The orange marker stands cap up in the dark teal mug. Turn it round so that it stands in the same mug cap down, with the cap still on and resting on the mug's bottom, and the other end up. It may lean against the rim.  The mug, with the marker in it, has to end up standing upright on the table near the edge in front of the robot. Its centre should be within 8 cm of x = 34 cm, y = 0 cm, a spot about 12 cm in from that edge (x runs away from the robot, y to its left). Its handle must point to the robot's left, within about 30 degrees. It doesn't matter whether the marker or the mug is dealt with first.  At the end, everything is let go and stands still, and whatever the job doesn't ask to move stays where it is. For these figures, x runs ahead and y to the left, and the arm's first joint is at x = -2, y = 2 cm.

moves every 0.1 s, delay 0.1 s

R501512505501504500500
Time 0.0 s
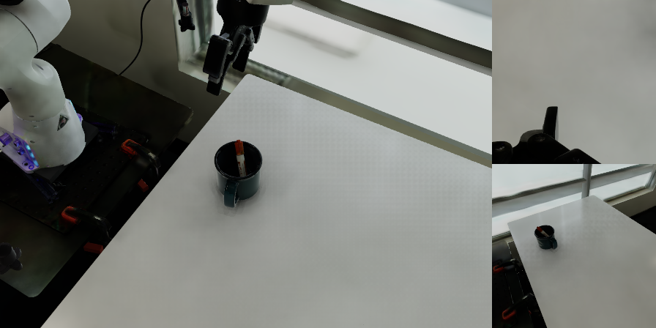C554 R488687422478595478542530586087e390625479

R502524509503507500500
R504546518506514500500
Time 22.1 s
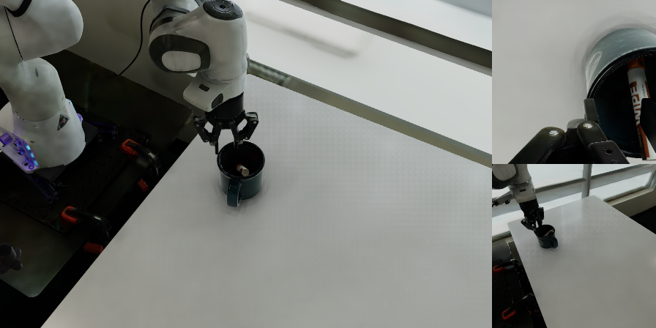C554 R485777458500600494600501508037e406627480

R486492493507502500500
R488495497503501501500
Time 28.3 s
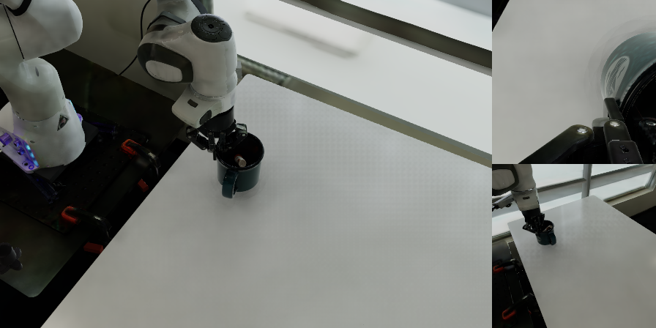C554 R481780456499600500600501506007e406627479

R503499500
R502499499
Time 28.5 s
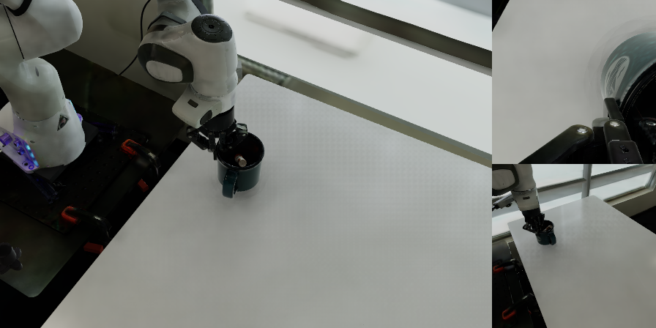C554 R481780457499600500600501506007e406627479

R502499499
hold
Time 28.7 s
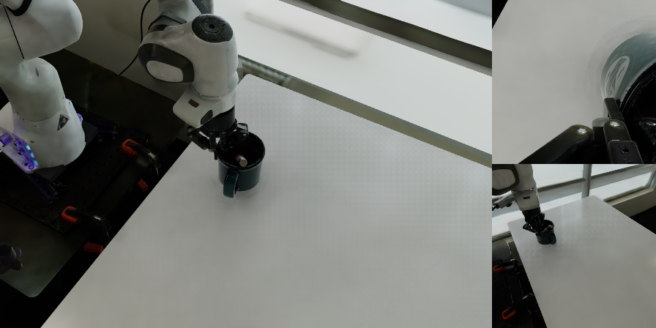C554 R482780457499600500600501506007e406627478

hold
hold
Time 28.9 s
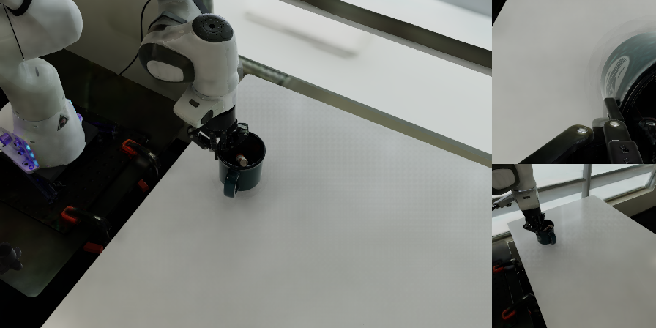C554 R482779457499600500600501506007e406627478

hold
R499500496500492499492
R498500494500484499492
R497499489500469499493
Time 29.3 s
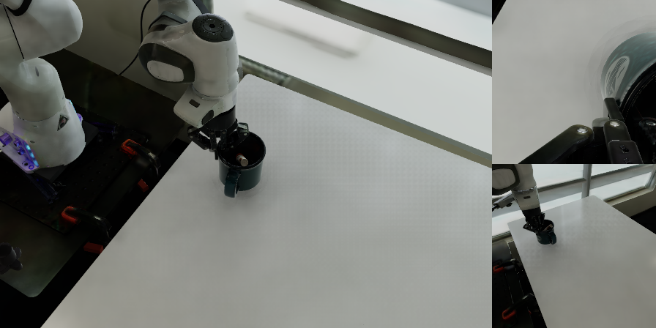C554 R482779456499600500600501510007e406627478

R497499486500458499492
R496499483500448499492
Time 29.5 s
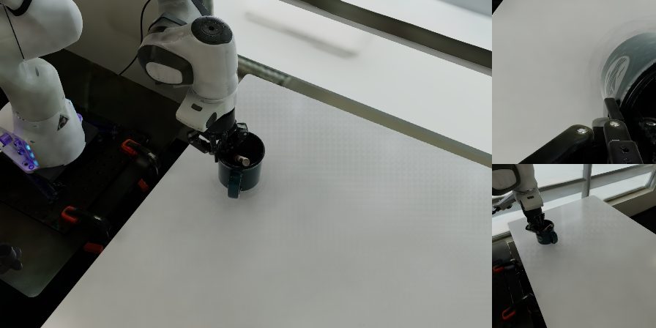C554 R481779453499600500595501531007e406627478

R496499483500442499492
R496499483501439499493
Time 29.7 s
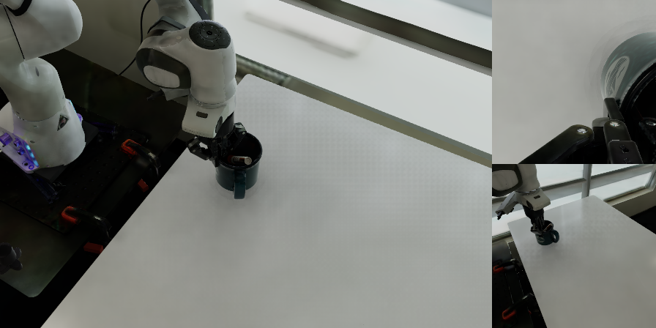C554 R481779450499600499583501556007e406627477

R496499484501437499492
R496500485501437499493
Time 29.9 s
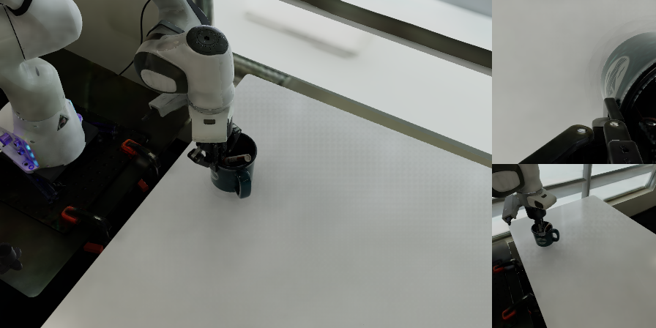C554 R480779446499600499561501579007e406627476

R497499485501436499492
R498499485501436499492
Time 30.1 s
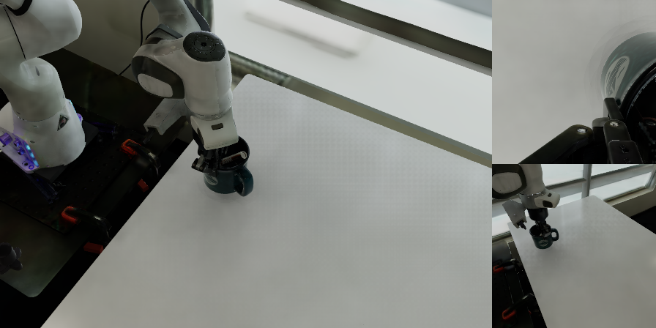C554 R479779444499600499540501592007e405627475

R499499485502436499492
R499499485502436499492
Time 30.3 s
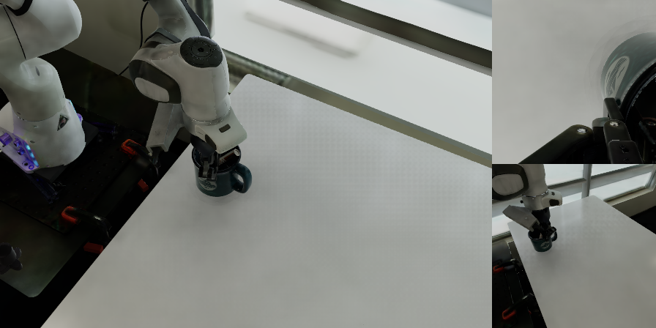C554 R478778440499600498499502600007e405627474

R498500485502436499493
R498501485502436500493
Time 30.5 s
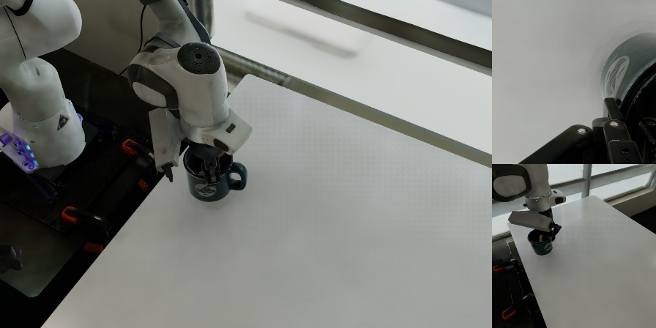C554 R478778436500600498467501594007e406627472

R497501485502436500493
R497504485502438501493
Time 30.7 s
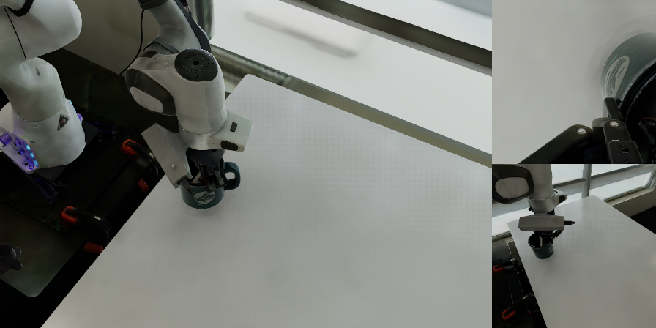C554 R477779433501600499439502579007e406627470

R496507485502439501492
R496513487501447502492
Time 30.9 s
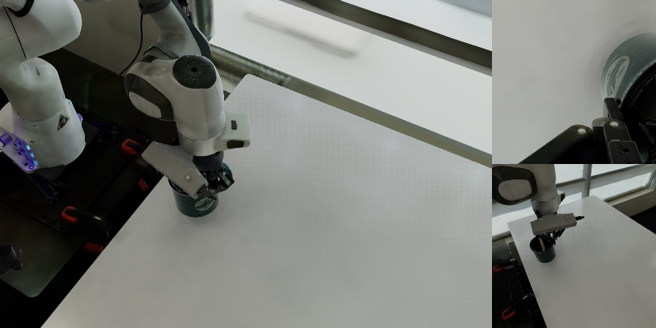C554 R477779431501600499417502556007e406627468

R496517488501454502493
R497520492502468501493
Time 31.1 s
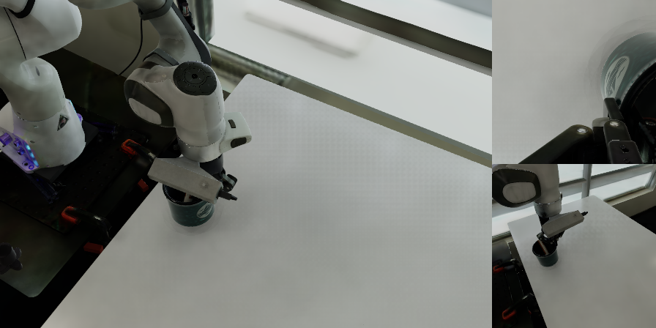C554 R476781429500600499406500534007e407628465

R499522495502479500493
R501519498501488499493
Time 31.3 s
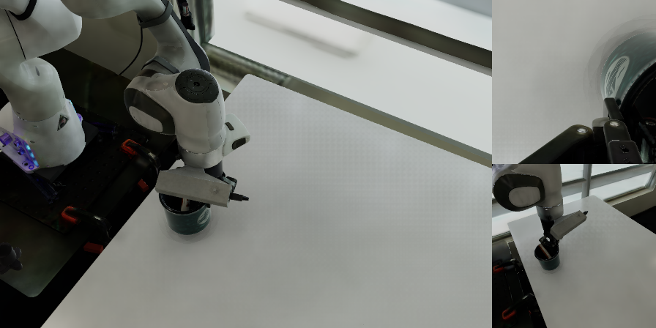C554 R476784427499600500402499522007e409629461

R502516500501494499493
R502513501501497499493
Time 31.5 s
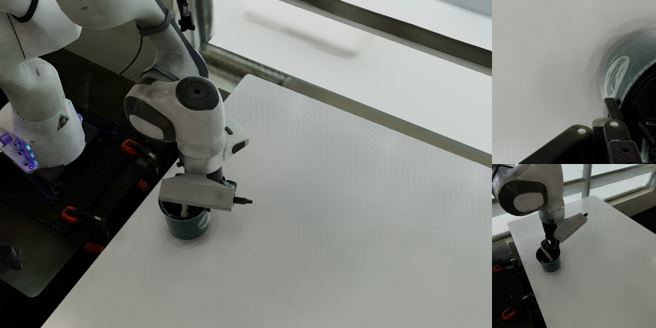C554 R476786427499600500402499518007e410630459

R502510501
R501507501
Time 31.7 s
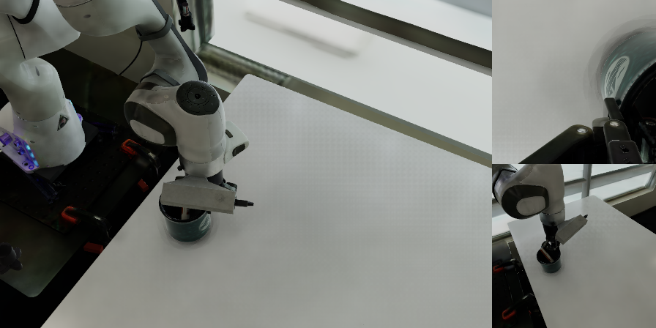C554 R476788427499600501401499517007e411630457

R501504501
R500503502499500499536
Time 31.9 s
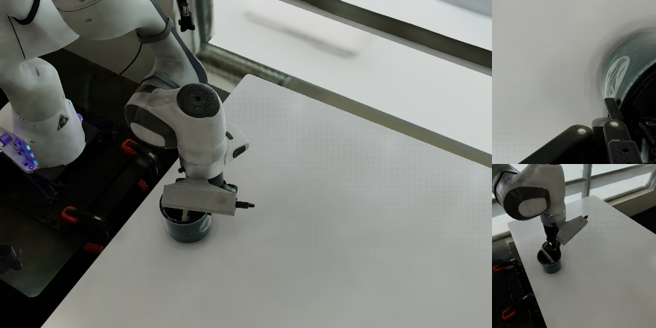C554 R476788427499600501401499516007e411631456

R500503502500500499536
R500493503500500500535
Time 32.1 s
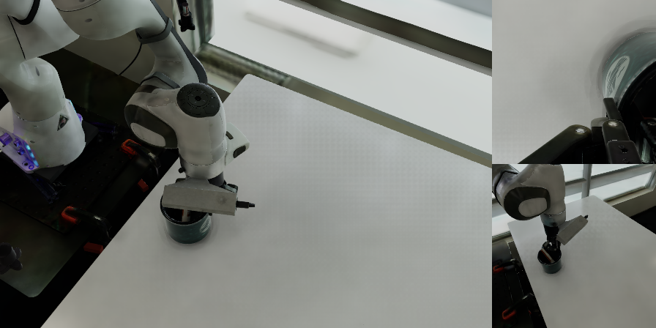C554 R476788426500600500401500516018e411631456

R498483504500501500526e492492524
R497471505500501500516
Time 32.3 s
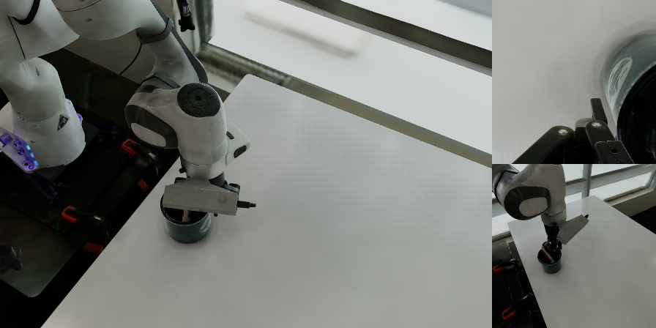C554 R477788426500600500401500516032e411631456

R496459506500500501508
R494448507
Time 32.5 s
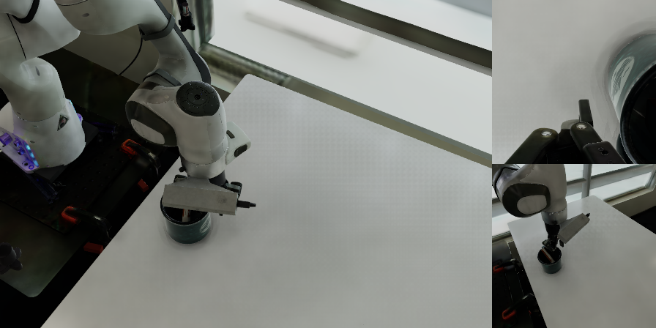C554 R478784426501600501402501517044e409629460

R493441507
R492445508
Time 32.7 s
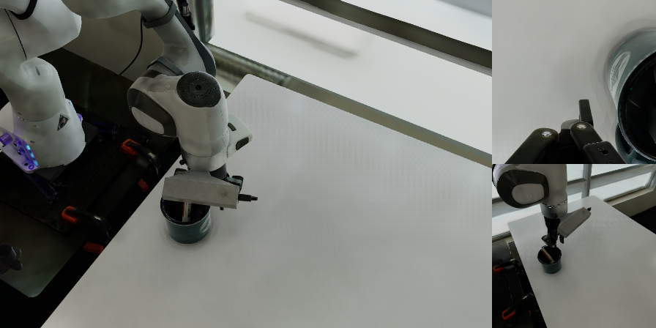C554 R478776425501600500402501518044e406627467

R491451509
R491468510
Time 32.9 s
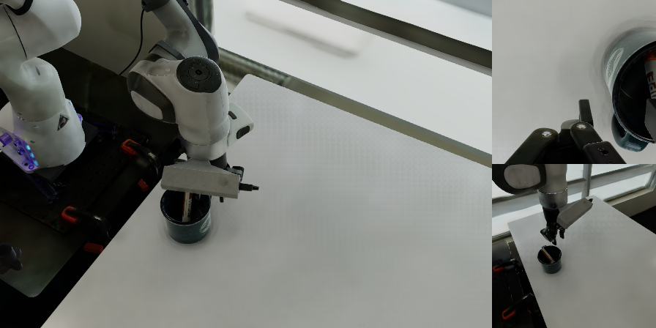C554 R478770425500600499402501517044e403626472

R491483511
R492494511
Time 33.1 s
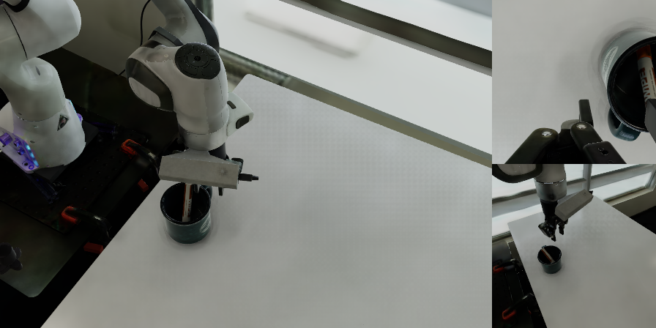C554 R478764424500600497401501517044e400626477

R492499511503499501500
R492501511503499501500
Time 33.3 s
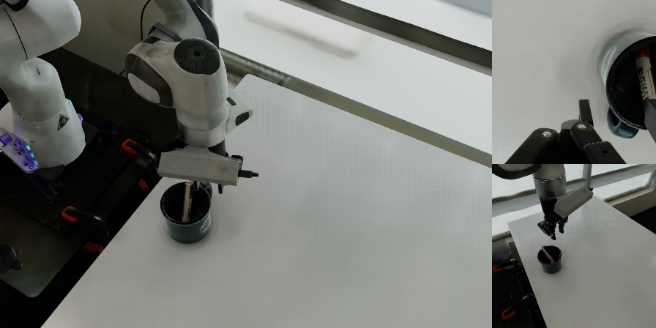C554 R478764424500600497401501517044e399626478

R493501511503499500500
R494500510
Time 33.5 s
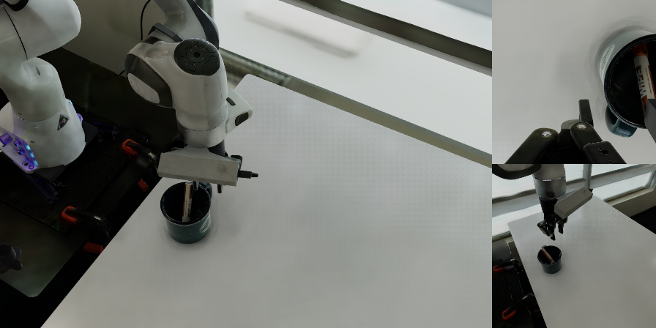C554 R477764426500600499401500517044e399626478

R495500507
R496499503
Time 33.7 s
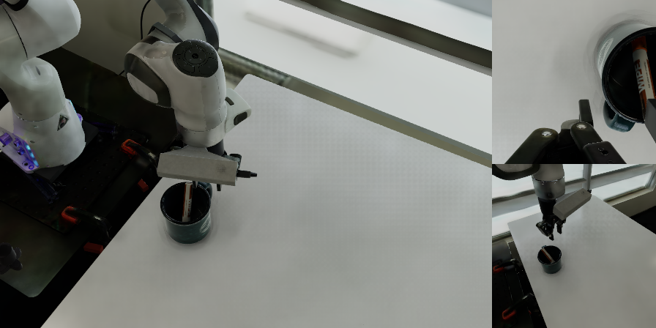C554 R477764427500600500401500516044e399626479

R497498501
hold
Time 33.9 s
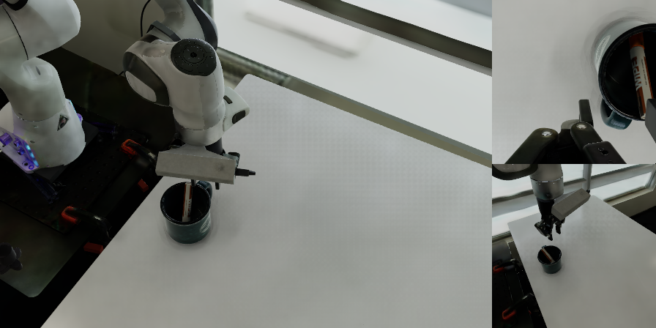C554 R476764427500600500401500516044e398625480

hold
hold
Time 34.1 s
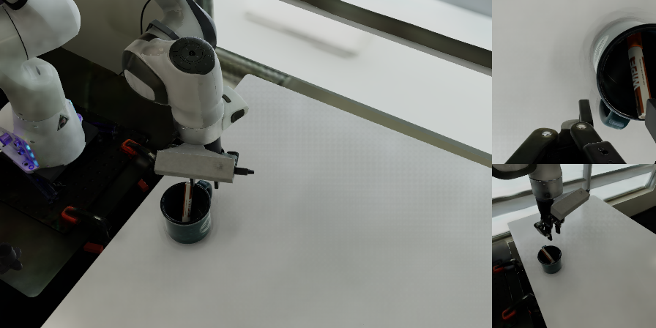C554 R476764427500600500401500516044e398625480

hold
hold
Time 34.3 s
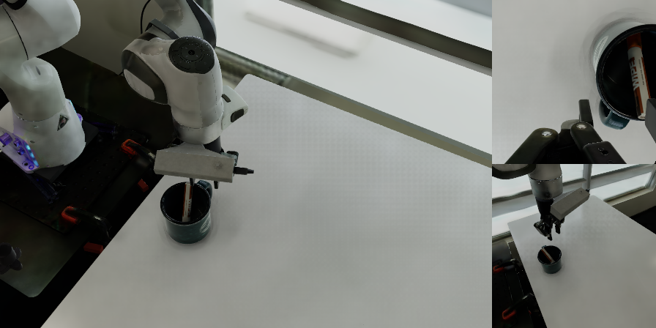C554 R476764427500600500401500516044e397625480

hold
hold
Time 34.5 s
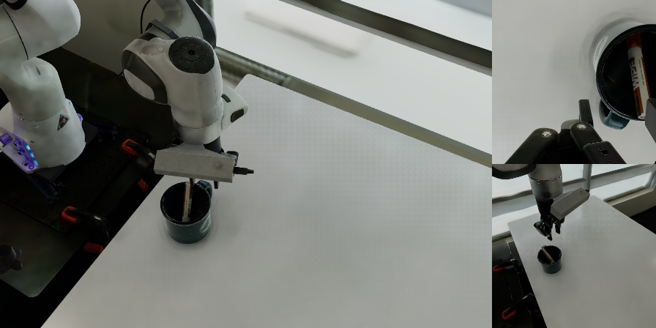C554 R476764427500600500401500516044e397625480

hold
hold
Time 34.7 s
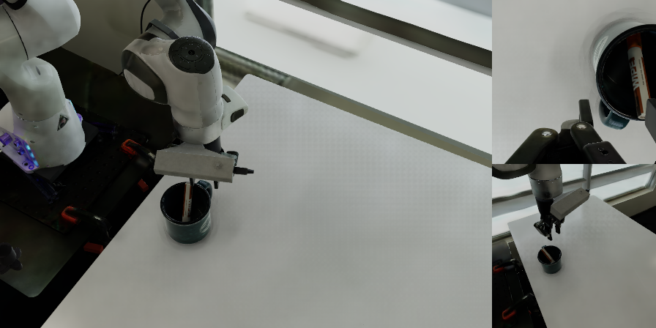C554 R476764427500600500401500516044e397625480

hold
hold
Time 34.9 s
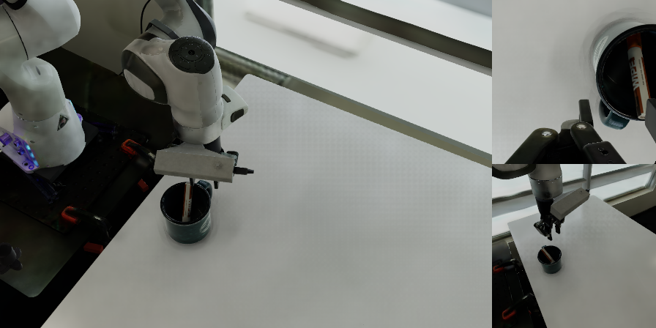C554 R476764427500600500401500516044e397625480

hold
hold
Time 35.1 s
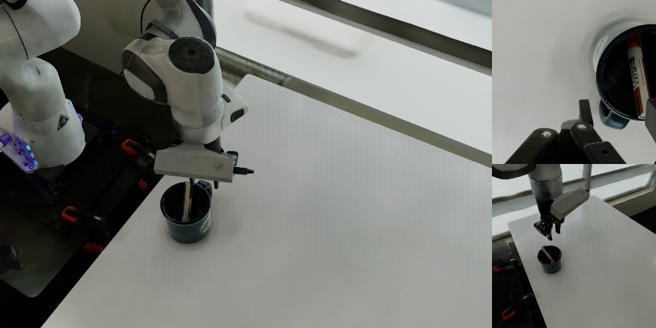C554 R476764427500600500401500516044e397625480

hold
hold
